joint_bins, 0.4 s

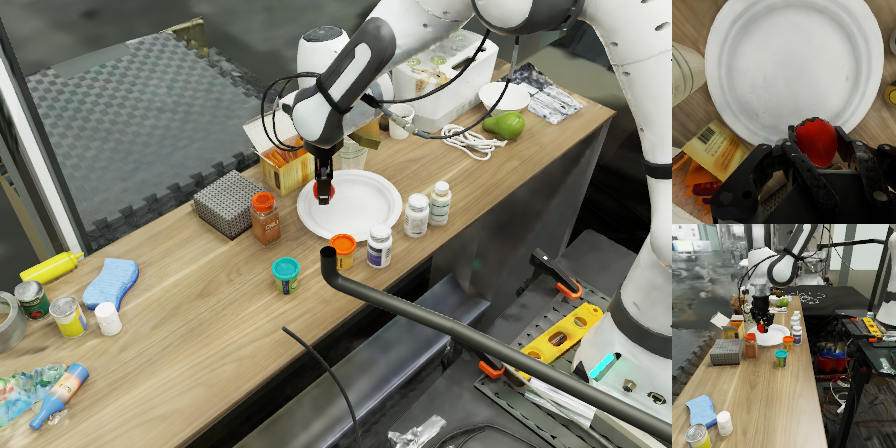R joints 8 41 -2 -109 4 149 -48, 623 61 70, 0 1 -100, -76 65 1, 39. Camera -88 680 912, 52 -48 -70, -68 -73 0

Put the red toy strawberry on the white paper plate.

126 128 130 128 125 128 130 0
